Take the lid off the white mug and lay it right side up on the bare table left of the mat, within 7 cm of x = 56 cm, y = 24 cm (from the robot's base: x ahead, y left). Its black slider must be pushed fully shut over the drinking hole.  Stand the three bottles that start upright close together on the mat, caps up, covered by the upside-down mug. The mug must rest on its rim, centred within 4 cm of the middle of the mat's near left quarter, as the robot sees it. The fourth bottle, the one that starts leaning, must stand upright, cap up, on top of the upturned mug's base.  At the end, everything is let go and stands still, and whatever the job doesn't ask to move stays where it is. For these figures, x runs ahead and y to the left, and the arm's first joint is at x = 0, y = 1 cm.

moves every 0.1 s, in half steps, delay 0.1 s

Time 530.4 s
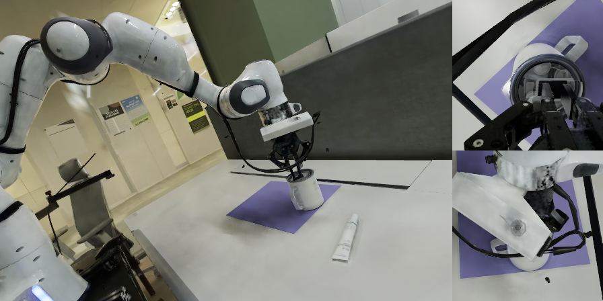C511 R527577434498600499401498510018e434449396

R510520500501502494500
R508520500
R508520500
R508520500
R508520500
R508520500
R506520501
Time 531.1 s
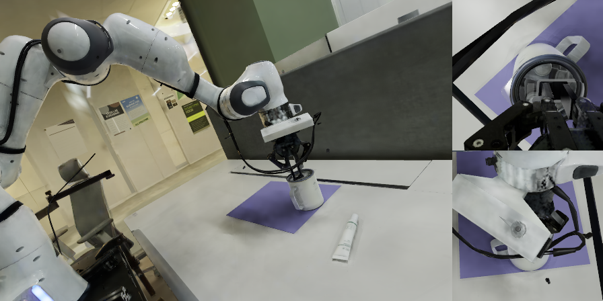C511 R528577434498600499401498510018e435450396

R506520501
R506518501
R506510501
R506500501
R508492502
R508484500
R508488500
R510492500
R508496500
R508502500
R508506500
R508510500
R508516500
R508520500
R508520500
R508520500
R508520500
R508520500
R508520500
R508520500
R508520500
R508520500
R508520500501502496482
R508520500501502496482
R508520500501502496485
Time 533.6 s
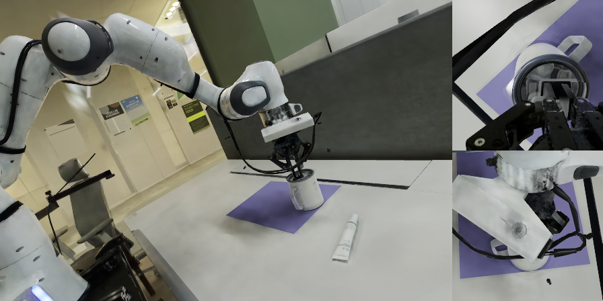C511 R529577434499600499401499510010e435450396

R504518501500500498495
R504518501
R504518501
R502518500
R502518500
R502518500
R502518500
R502518500
R502518500
R502518500
R502518500
R502518500
R502518500
R502518500
R502518500
R502518500
R500510500
R498502500
R496494497
R494486497
R493474497
R491460496
R494440497
R494420497
